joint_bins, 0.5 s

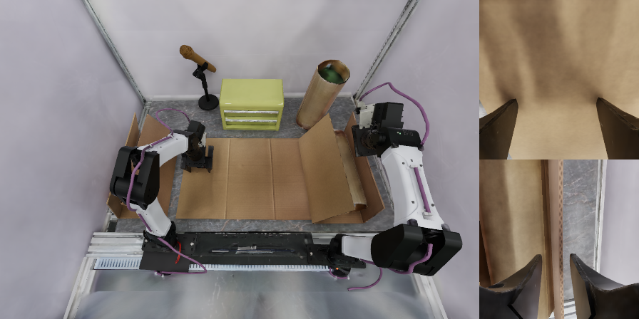R joints -7 79 77 -51 8 -16, 328 -372 212, 57 -20 -79, 5 -96 28, 30. L joints -12 102 63 -40 -2 -13, 310 241 18, 19 0 -98, 3 -100 1, 80. Camera -98 6 853, 49 7 -87, 8 -100 -3

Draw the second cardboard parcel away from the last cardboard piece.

125 124 123 136 129 124 89 128 128 128 128 128 128 241
